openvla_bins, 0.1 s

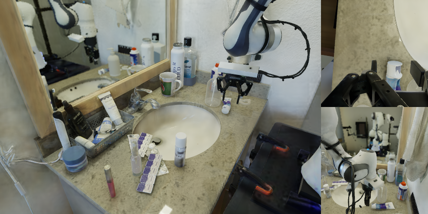R 299 -30 856, -1 87 49, -90 -22 37, 55. Camera 511, -1 -85 -52

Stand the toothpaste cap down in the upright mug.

128 132 137 128 128 128 159
